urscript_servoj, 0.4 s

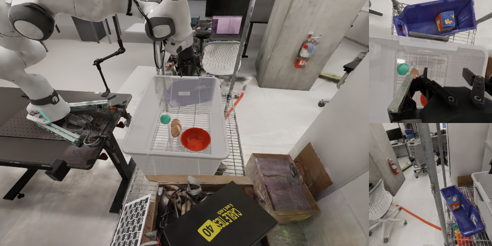R joints -14 43 34 -75 -14 122 96, 759 173 301, 14 22 -96, 97 16 18, 80. Camera 844 -593 720, -10 70 -71, 99 14 0
servoj([-0.2431, 0.7439, 0.5947, -1.3067, -0.2408, 2.1318, 1.6825])
rq_move(22)

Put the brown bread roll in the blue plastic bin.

servoj([-0.3238, 0.8745, 0.6266, -1.1243, -0.1266, 1.8936, 1.5371])
rq_move(23)
